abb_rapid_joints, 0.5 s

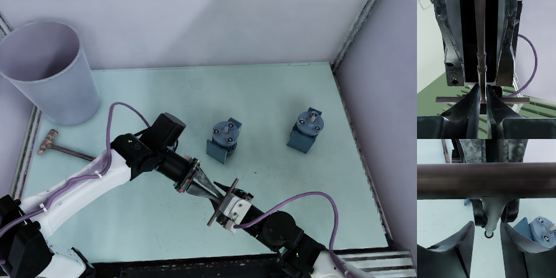R joints 55 49 19 28 0 -22, 198 -37 214, 56 83 -2, 77 -51 39, 30. L joints -39 92 74 -39 66 -102, 163 -44 282, -40 -85 -33, 77 -51 38, 7. Camera -41 -21 926, 47 0 -88, 4 -100 2
T_ROB_R: MoveAbsJ [55.4,49.3,19.3,28.4,-0.2,-22.1], vmax, fine, tool0;
T_ROB_R: g_MoveTo 30.5;
T_ROB_L: MoveAbsJ [-39.4,91.7,73.7,-39.1,65.6,-102.5], vmax, fine, tool0;
T_ROB_L: g_MoveTo 6.6;

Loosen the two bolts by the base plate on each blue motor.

T_ROB_R: MoveAbsJ [55.3,48.9,18.8,29.1,-0.7,-22.2], vmax, fine, tool0;
T_ROB_R: g_MoveTo 30.4;
T_ROB_L: g_MoveTo 0.0;
